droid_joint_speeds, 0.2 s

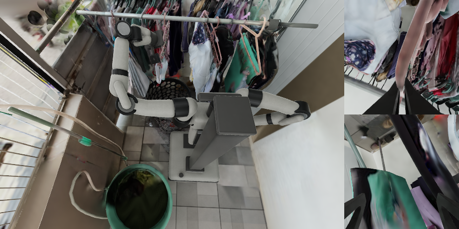R joints -37 93 -115 -142 -119 49 -41, 242 -195 628, 78 -3 -62, 32 87 37, 89. L joints -91 94 -40 -100 -16 -77 -39, 339 262 1097, 60 -37 -71, 14 92 -36, 5. Camera -343 175 1606, 45 3 -89, 3 -100 -2

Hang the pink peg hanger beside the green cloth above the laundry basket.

[0.00, 0.00, 0.00, 0.00, 0.00, 0.00, 0.00, 0.01, 0.27, -0.56, 0.30, 0.46, -0.35, -0.11, 0.04, 1.00]
